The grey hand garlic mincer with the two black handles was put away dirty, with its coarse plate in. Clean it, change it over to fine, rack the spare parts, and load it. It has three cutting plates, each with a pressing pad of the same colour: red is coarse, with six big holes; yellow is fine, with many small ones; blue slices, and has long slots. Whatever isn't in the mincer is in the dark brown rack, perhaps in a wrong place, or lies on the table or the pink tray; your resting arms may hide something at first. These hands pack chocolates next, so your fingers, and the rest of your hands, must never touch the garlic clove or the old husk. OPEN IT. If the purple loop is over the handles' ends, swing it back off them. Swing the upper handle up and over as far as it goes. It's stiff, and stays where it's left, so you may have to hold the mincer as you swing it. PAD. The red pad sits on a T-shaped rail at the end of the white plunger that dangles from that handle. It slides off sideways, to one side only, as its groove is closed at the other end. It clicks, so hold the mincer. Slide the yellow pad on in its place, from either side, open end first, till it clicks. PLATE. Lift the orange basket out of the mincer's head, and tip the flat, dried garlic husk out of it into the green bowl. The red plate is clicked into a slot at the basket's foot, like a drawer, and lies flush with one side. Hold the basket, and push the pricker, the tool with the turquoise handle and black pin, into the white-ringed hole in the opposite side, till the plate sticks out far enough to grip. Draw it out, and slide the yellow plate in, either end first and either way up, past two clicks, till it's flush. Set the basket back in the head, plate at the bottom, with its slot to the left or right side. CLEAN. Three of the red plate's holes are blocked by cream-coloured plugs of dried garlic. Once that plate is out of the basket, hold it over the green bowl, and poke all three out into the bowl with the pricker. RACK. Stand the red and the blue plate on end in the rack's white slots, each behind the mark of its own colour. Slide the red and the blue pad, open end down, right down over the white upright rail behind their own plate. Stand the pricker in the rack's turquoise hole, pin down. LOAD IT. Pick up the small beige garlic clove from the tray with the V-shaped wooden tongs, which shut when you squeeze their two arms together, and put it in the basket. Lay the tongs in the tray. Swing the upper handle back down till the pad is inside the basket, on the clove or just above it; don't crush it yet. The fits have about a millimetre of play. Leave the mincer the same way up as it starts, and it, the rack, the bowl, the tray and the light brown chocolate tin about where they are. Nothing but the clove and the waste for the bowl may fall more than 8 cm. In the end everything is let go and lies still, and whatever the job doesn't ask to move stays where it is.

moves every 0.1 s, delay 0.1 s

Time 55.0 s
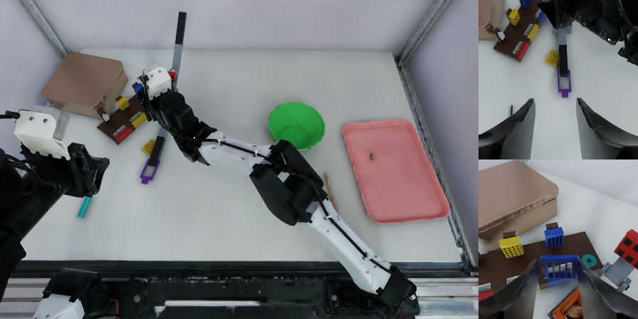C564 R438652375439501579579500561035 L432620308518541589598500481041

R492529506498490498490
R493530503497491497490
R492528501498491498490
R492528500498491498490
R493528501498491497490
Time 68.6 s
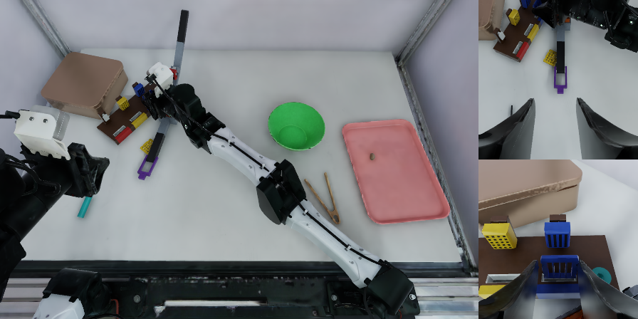C564 R433665383421503562562500579035 L432620308518541589598500481041

R501500499502498505490
R501501499502498504490
R501503500501499503490
R501505500
R501507500
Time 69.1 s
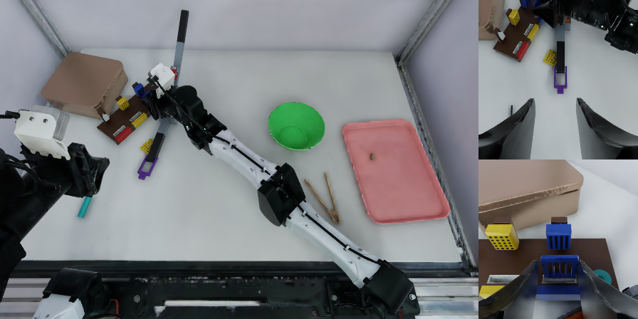C564 R433664382420499561561499580035 L432620308518541589598500481041

R501509500
R501513501
R501514500
R501518500
R500521501
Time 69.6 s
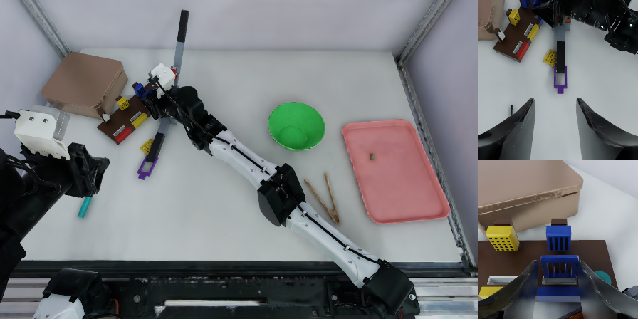C564 R433664383420497561561499580035 L432620308518541589598500481041

R500522500
R501523500497499499490
R500500500500500500490
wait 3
R501502502496501497490
R501503503493502493490
R501505503493502493490
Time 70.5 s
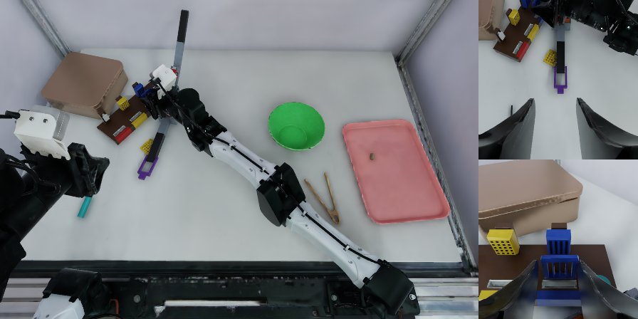C564 R432663383420493560560499580035 L432620308518541589598500481041

R501508502494502494490
R502505501496501496490
R502504501497501497490
R502504501497502497490
R502503501497502497490
R502503501497502497490
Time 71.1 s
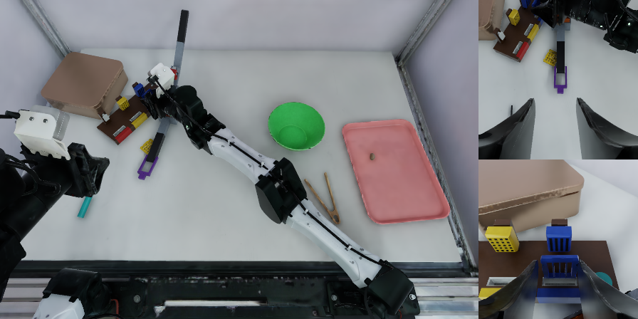C564 R432664383420499560560500580035 L432620308518541589598500481041

R502503502498501498490
R502502502
R502502502
R501502502
R501502501
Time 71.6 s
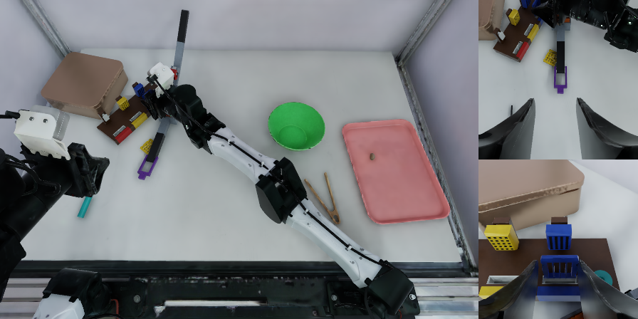C564 R432664383420501560560500580035 L432620308518541589598500481041

R501501501
R501501502
R501501501
R501501501
R501501501
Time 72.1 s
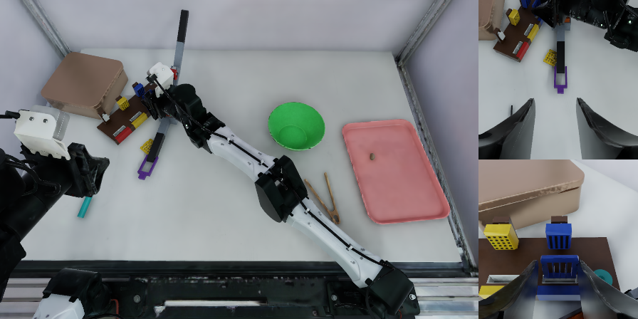C564 R432665383420502560560500580035 L432620308518541589598500481041

R501501501
R501498500
R501495499501500502490
R501498499
R501500500
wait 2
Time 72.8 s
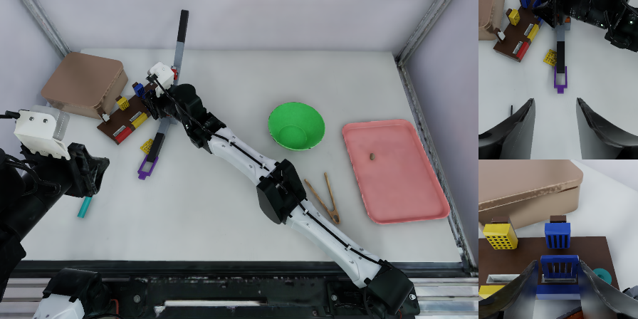C564 R433665383421502561561500579035 L432620308518541589598500481041

hold
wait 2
R500500499
R499501499
R499502499
R499505499
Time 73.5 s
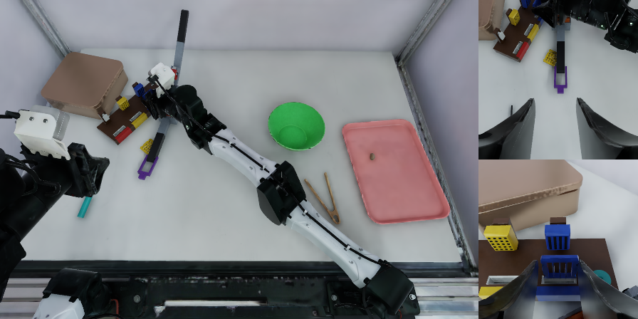C564 R433664383421499561561500579035 L432620308518541589598500481041

R499506499
R499507499
R500510499
R500513499
R500514499
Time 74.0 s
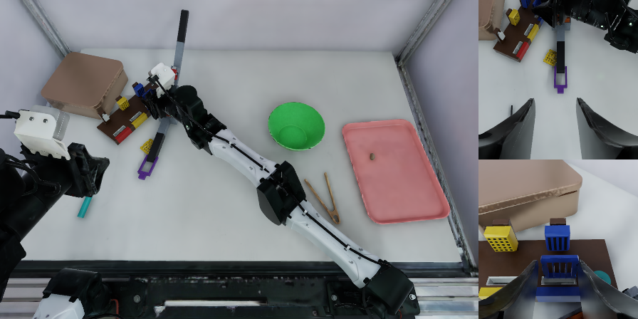C564 R433664383421498561561500579035 L432620308518541589598500481041

R500518499
R500521499497499498490
R501524499496499498490
R501524499496499497490
R501525499495500496490
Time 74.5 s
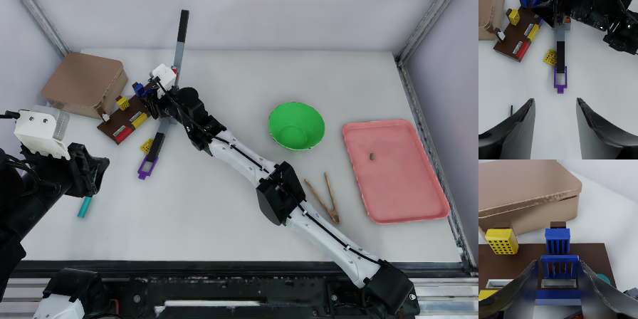C564 R433663383421495561561500579035 L432620308518541589598500481041

R501524499495499496490
R501524498495499496490
R501525498495499496490
R501524499495500496490
R501524498495499496490
R501524499495499496490
R501525499495500496490
R501518499495500496490
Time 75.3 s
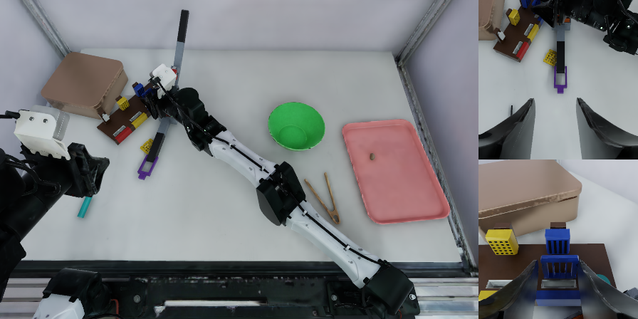C564 R433663383421494561561500579035 L432620308518541589598500481041

R501512499495500495490
R499506497495499495490
R498500496495499495490
R497503496495499496490
R497505497496499496490
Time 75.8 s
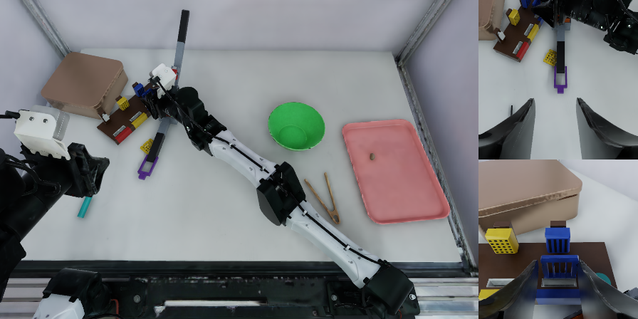C564 R433664383421496561561500579035 L432620308518541589598500481041

R497505497497499497490
R497505497497499497490
R498505497496499497490
R498505497496499497490
R498505497497499497490
R497505497497499497490
R497505497497499497490
R498505497497499497490
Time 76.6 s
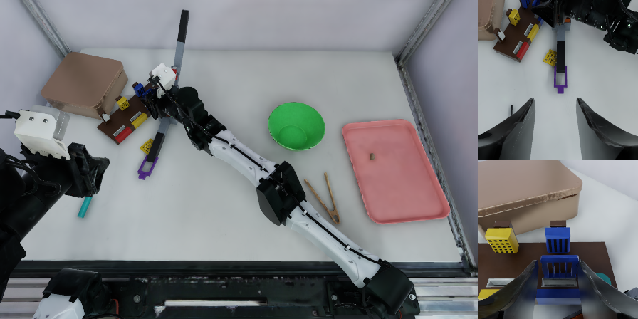C564 R433663383421496561561500579035 L432620308518541589598500481041

R498505496496499496490
R498505497496499496490
R498505497496499496490
R498505497497499497490
R498504497497499497490
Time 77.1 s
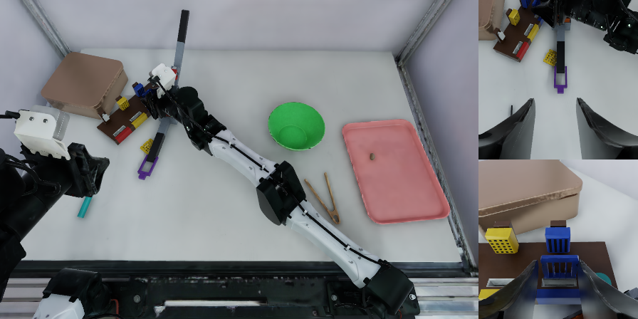C564 R433664383421496561561500579035 L432620308518541589598500481041

R499505498497500497490
R501505500497500497490
R501505500497500497490
R501505500497500497490
R501505500497500497490
R501505499497500497490
R501505500497500497490
R501505500497500497490
R500504500
R500504500
R499505498498499498490
R498507497498499498490
R498508497498499498490
R498509497498499498490
R498512497498499498490
R498515497498499498490
R498515497498499498490
R498518497498499498490
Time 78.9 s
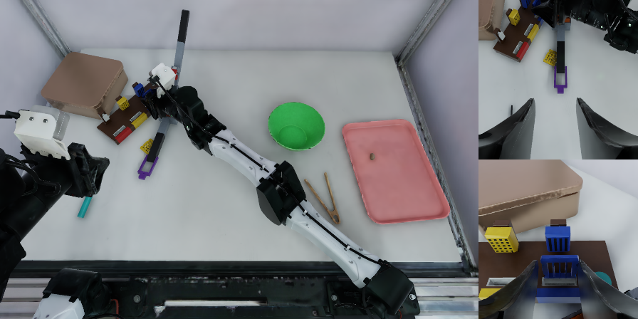C564 R433664383421497561561500579035 L432620308518541589598500481041

R498521497498499498490
R498523497497499497490
R498524497497499497490
R500500500500500500490
hold
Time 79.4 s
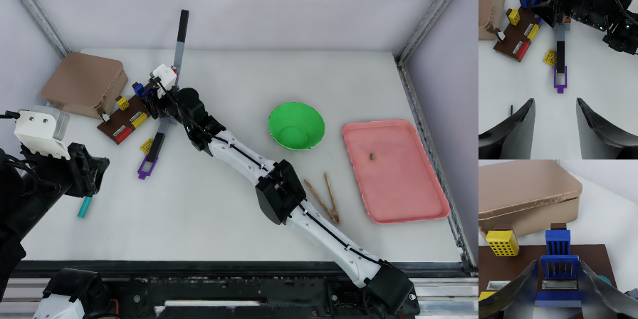C564 R432663383421493560561501580035 L432620308518541589598500481041

R500500500
hold
hold
R500500499498500498490
R501499498496500495490
R501502498497500495490
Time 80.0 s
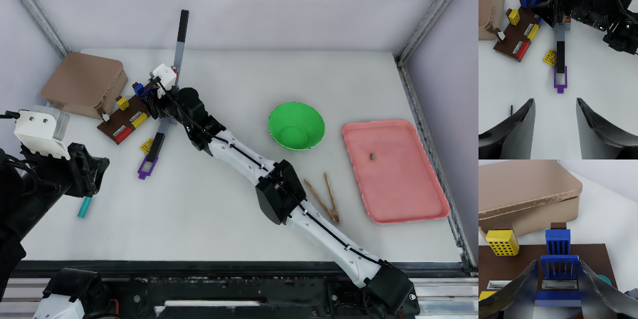C564 R432663383421495561561501580035 L432620308518541589598500481041

R500504498498500497490
R500502499
hold
hold
hold
hold
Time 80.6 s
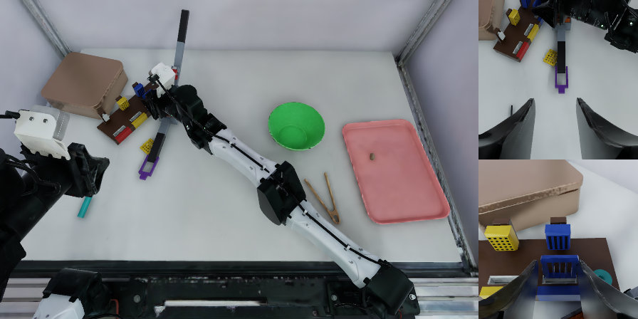C564 R433664383421499561561501579035 L432620308518541589598500481041

hold
hold
hold
hold
hold
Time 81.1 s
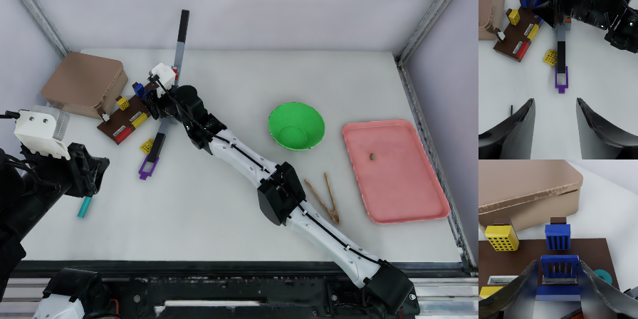C564 R433664383421499561561501579035 L432620308518541589598500481041

R500501500
R501502500
R501504500
R501505500
R500506500
R499508499
R498511498
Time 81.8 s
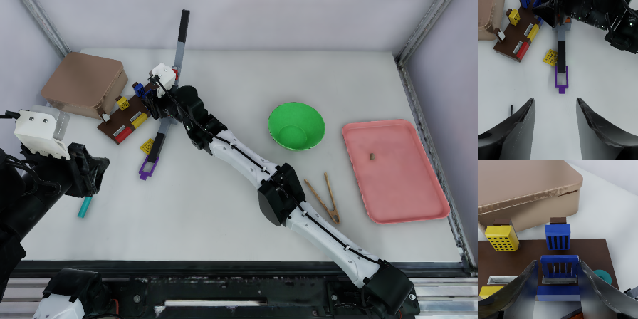C564 R433664383421498561561501579035 L432620308518541589598500481041

R497513497500499499490
R497516497
R497519497
R497520496
R497521496
R497521496
R498522497498499497490
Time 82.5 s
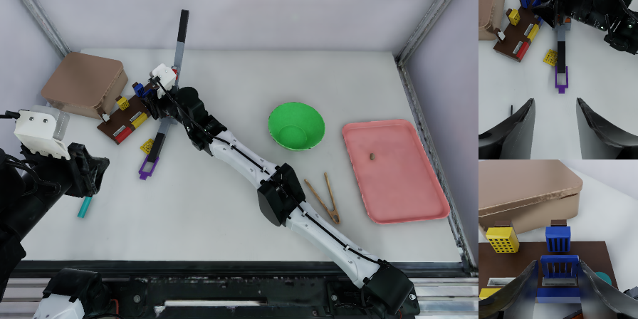C564 R433664383421496561561500580035 L432620308518541589598500481041

R498522497497499497490
R498522497497499497490
R497522496497499497490
R498523496497499497490
R498523496497499497490
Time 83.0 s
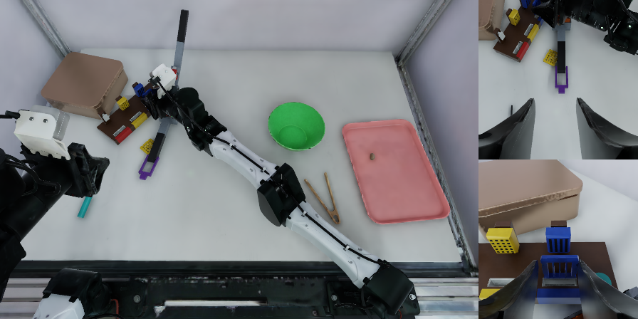C564 R433663383421495561561500580035 L432620308518541589598500481041

R499516498497500497490
R500510500497500497490
R500504500497500497490
R500499500497500497490
R500502500497500497490
R500505500497500497490
R500505500497500497490
R500505500497500497490
R500505500497500497490
R500505500497500497490
R500505500497500497490
R500505500497500497490
R500505500497500497490
R500505500497500497490
R500505500497500497490
R499506498497500497490
R497507496497500497490
R497508496497500497490
R497508497498499497490
R500510499498500498490
R501513501498500498490
R501514500498500498490
R500517500498500498490
R500520500498500498490
R500522501498500498490
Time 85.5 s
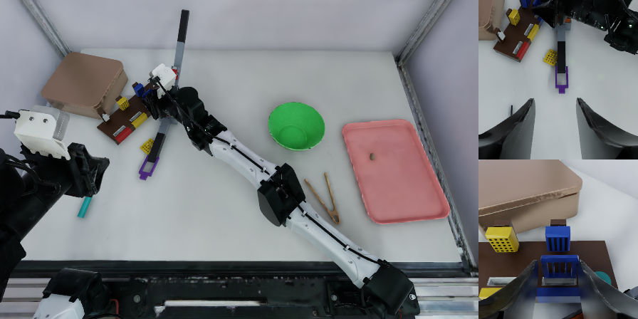C564 R433664383421496561561500579035 L432620308518541589598500481041

R501523501498500497490
R501524500496500496490
R500500500500500500490
hold
R500500500
hold
R501500501497500497490
R502500502494500495490
R502504502494500495490
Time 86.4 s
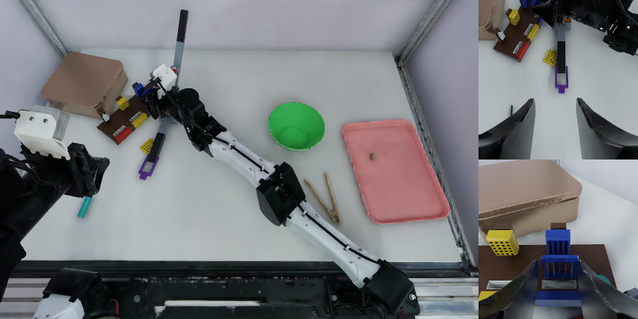C564 R433663383421493561561500579035 L432620308518541589598500481041

R502507502495500495490
R502505502496500496490
R502505502496500497490
R502505502496500497490
R502504502497500497490
R502504502497500497490
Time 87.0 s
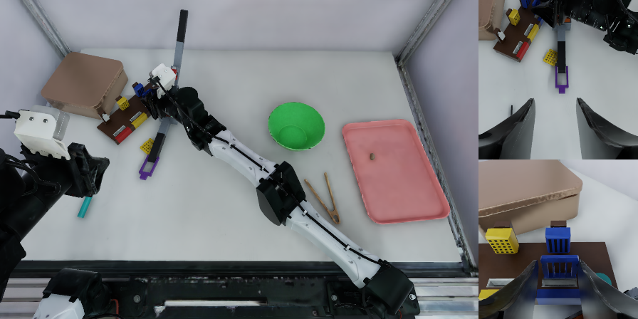C564 R433664383421496561561500579035 L432620308518541589598500481041

R502504502497500497490
R502504502497500497490
R502505502497500497490
R502504502497500497490
R500504499497500497490
R499503497497499497490
R499503497497500497490
R499503497
R499501498
R498501498
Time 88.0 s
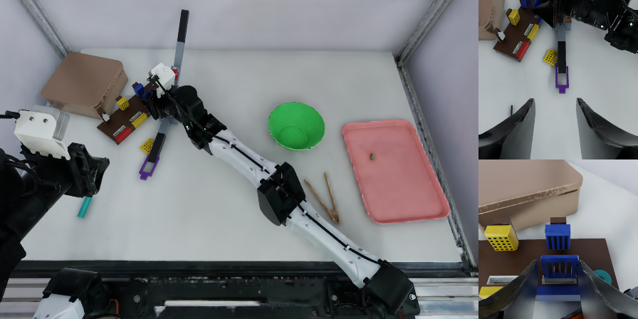C564 R433664383421499561561501579035 L432620308518541589598500481041

R498500498
R498500498
R498501499
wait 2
R501501499
R501501498
R501502498
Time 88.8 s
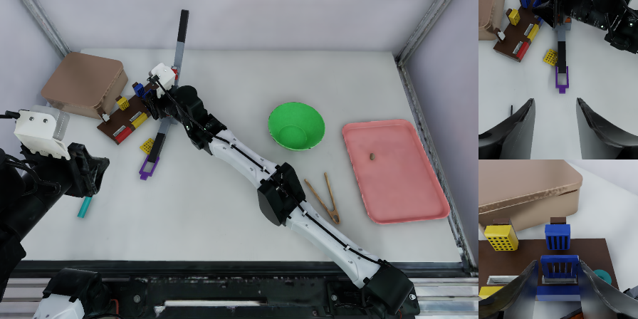C564 R433664383421499561561500579035 L432620308518541589598500481041

R501503499
R501504499
R501505499
R500508499
R501511500
R501512500
R500514500
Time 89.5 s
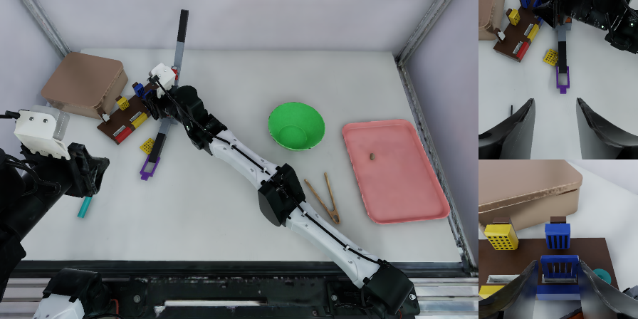C564 R433664383421499561561500579035 L432620308518541589598500481041

R499518500
R499520500
R500520500
R500522499496500497490
R500523499495499496490
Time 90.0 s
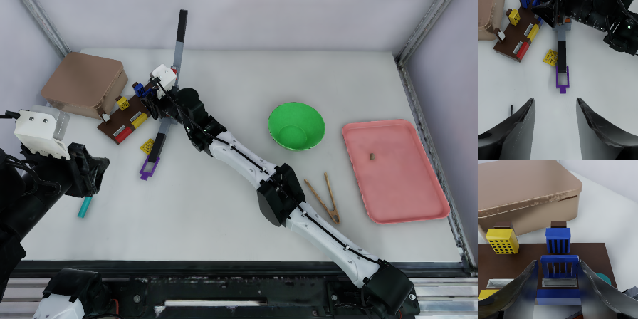C564 R433663383421494561561500579035 L432620308518541589598500481041

R500523499495500496490
R500523499495500496490
R500500500500500500490
R500500500
R500499500
R500499499
R500498499
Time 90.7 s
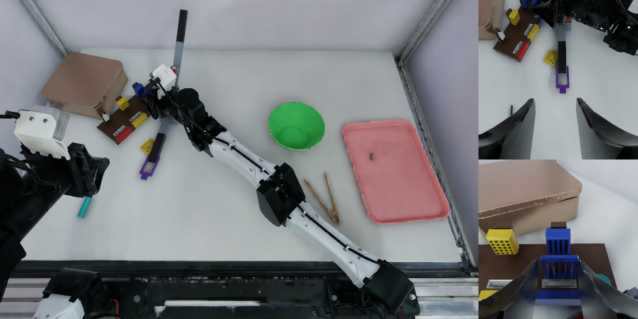C564 R433663383421494561561500579035 L432620308518541589598500481041

R500498499
R500497499
R500497500
R500497500
R500497499
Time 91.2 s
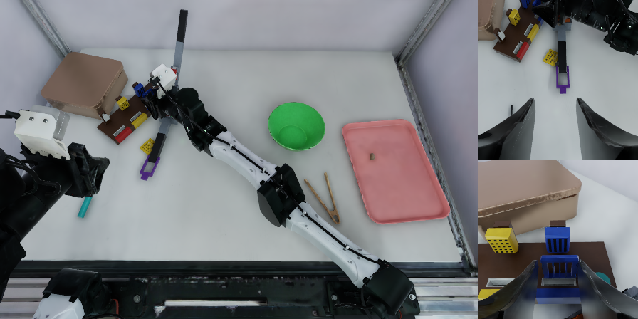C564 R433663383421495561561500579035 L432620308518541589598500481041

R499497499
R501496501499500499490
R502496503497499497490
R502499503497500497490
R501502501497499497490
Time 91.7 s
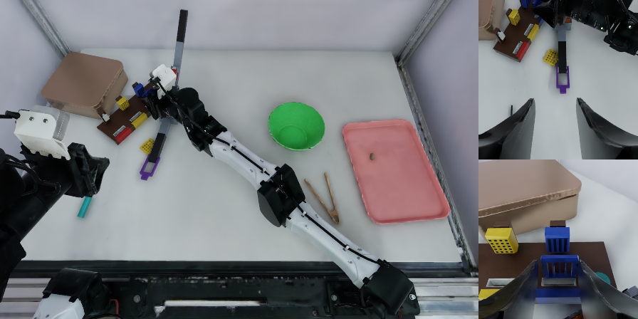C564 R433663383421495561561500579035 L432620308518541589598500481041

R500502501497499498490
R500501501497499498490
R500502501497499498490
R500501500498499498490
R501501500498499498490
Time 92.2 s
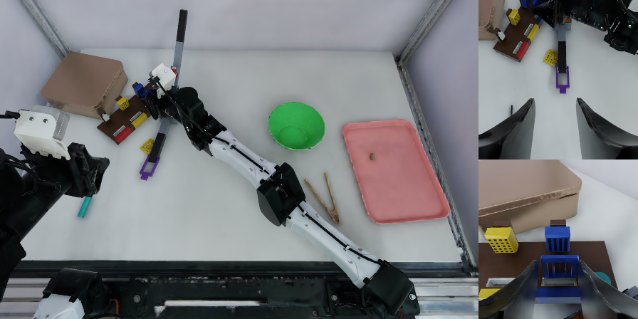C564 R433664383421496561561500579035 L432620308518541589598500481041

R501501501498499498490
R499497498498499498490
R497494496498499499490
R498497496498499498490
R498500497
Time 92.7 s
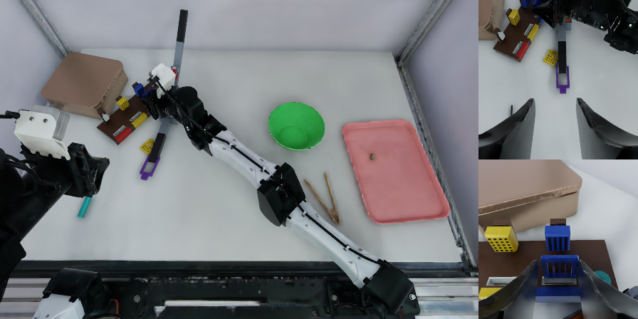C564 R433664383421498561561500579035 L432620308518541589598500481041

hold
R499497500
R500498500
R500498500
R499498500
R499498499
R499498499
R500498500
R500498500
R500498500
R499498499
R499498499
R499498499
R500498500
R500498500
R500498500
R500498500
R500498500
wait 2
R500498500
R500498500
R500498500
R500498500
hold
R500498500
R500495499
R499492499500499501490
R499494499
R499498499
R499498499
R499498499
R499498499
R499497499
R499497499
R499498499
R499498499
R499497499
R499497499
R499498499
R500498499
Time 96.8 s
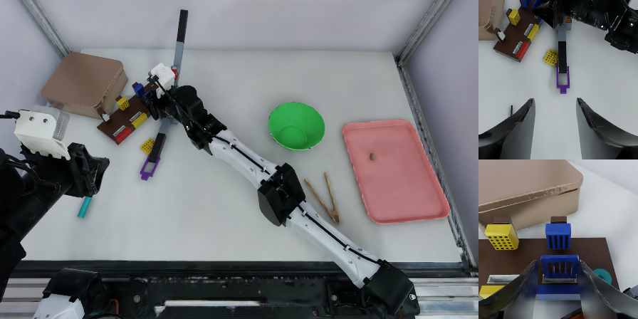C564 R433664382421500561561500579035 L432620308518541589598500481041

R500498500
R500497500
R500497500
R500498500
R500498500
R500497500
R500498500
R500498500
R500497500
R500498500
R500498500
R500497500
R500497500
R500498500
R500498500
R499498501
R498498501
R498500501
R499502501
R499503502
R499504502
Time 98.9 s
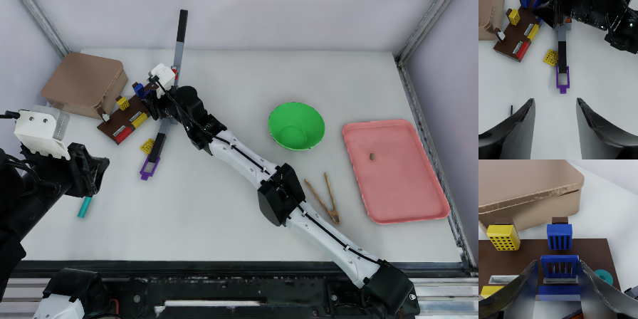C564 R433664382420499560560501580035 L432620308518541589598500481041

R499508501
R500512501
R500512501
R502515502
R503517503
R504519503
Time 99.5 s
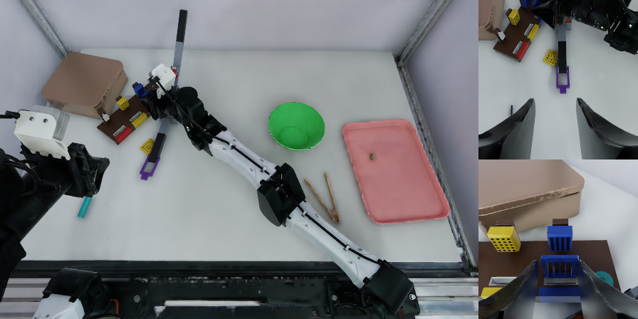C564 R432664382420497560560501580035 L432620308518541589598500481041

R503520502
R501520501498500497490
R501520500497500497490
R501521500497500496490
R501520500497500496490
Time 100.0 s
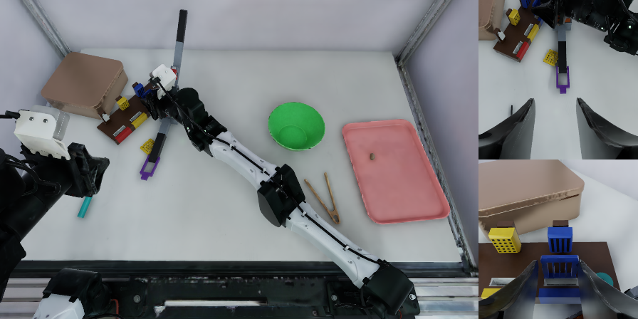C564 R432663382420495560560501580035 L432620308518541589598500481041

R501520500497500496490
R501520500497500496490
R501520500497500497490
R501520500497500497490
R501520500497500497490
R501513500497500497490
R501507501497500496490
R501500500497500496490
R501495500497500496490
R501498501497501496490
R501501501497501496490
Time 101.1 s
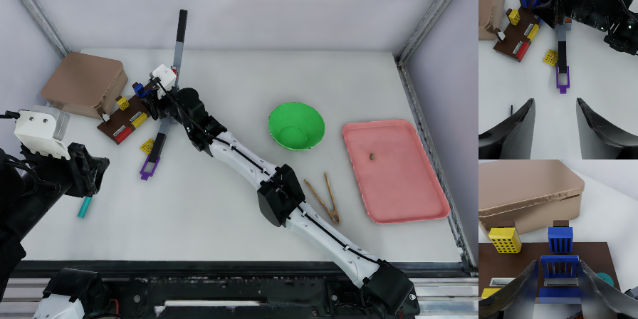C564 R432663382420495560560501580035 L432620308518541589598500481041

R501501501498501497490
R501501501498501497490
R501501501498501497490
R501501501498501497490
R501500501498501497490
R499501499498500497490
R498501498498500497490
R498501498498500497490
R498501498498500497490
R499501499498500497490
R499501499498500497490
R501501501498501497490
R502501502498501497490
R502500502498501497490
R501500501498501497490
R501500501498501497490
R501500501498501497490
R501502500498501497490
R501503501498501497490
R501504500498501497490
R501505501498501497490
R501508501498501497490
R501511501498501497490
R501512501498501497490
R501515501498501497490
R501518501498501497490
R501519501498501497490
R501520500497501496490
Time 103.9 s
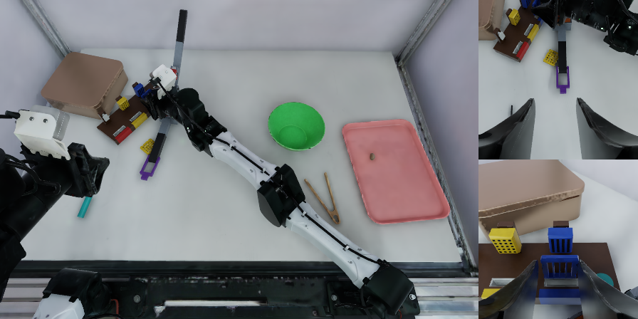C564 R432663382420494560560500580035 L432620308518541589598500481041

R500500500500500500490
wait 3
R499500499498500497490
R498499498496501494490
R498503498495501494490
R499506499496501495490
R501506501496501495490
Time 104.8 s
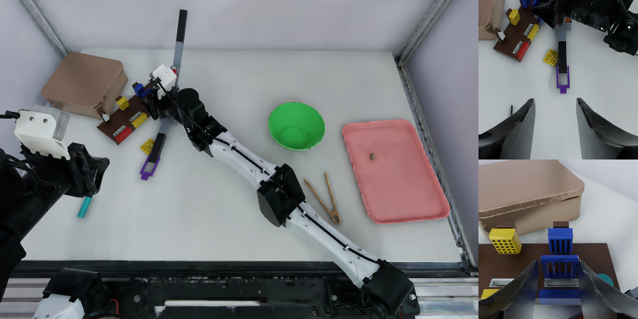C564 R432663382420494560560500580035 L432620308518541589598500481041

R501505501496501495490
R500505500496501495490
R500505500496501495490
R500505500496501495490
R500505500496501495490
R500505500496501495490
R500505500496501495490
R500505500496501495490
R502505502496501495490
R504505504496501495490
R503505504496501495490
R501505502496501495490
R501505501496501495490
R502504501497501496490
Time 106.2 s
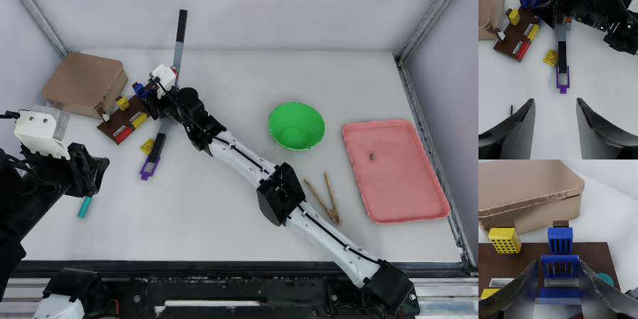C564 R432663382420495560560501580035 L432620308518541589598500481041

R502504501497501496490
R502504501497501496490
R501504501497501496490
R501503501498501496490
R502501501498501496490
R502498501497501496490
R502501501497501497490
